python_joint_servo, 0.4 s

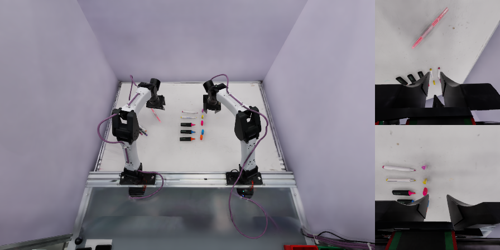R joints 24 120 104 -57 9 23, 407 -133 106, 31 -3 -95, 0 -100 3, 53. L joints -13 115 99 -60 -4 -97, 432 180 122, 25 1 -97, 96 -10 25, 29. Camera -170 9 975, 48 1 -88, 0 -100 -1
right.servo_j([0.424, 2.086, 1.809, -0.999, 0.160, 0.403])
right.gripper.move(0.053)
left.servo_j([-0.225, 2.007, 1.728, -1.039, -0.070, -1.694])
left.gripper.move(0.029)

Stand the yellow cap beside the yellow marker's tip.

right.servo_j([0.385, 2.002, 1.781, -1.034, 0.134, 0.361])
right.gripper.move(0.054)
